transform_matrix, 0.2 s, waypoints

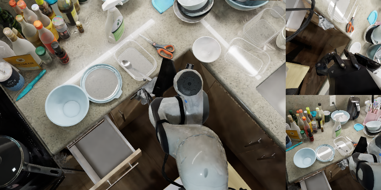R 411 -384 159, 21 -29 -94, 52 -78 35, 38. Camera 221 -22 1258, 22 -17 -96, -62 -78 0
matrix: 0.830 0.519 0.207 0.411 0.558 -0.779 -0.286 -0.384 0.013 0.353 -0.936 0.159; gripper: 0.038

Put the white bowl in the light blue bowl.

matrix: 0.882 0.434 0.180 0.426 0.470 -0.809 -0.353 -0.441 -0.007 0.396 -0.918 0.150; gripper: 0.037
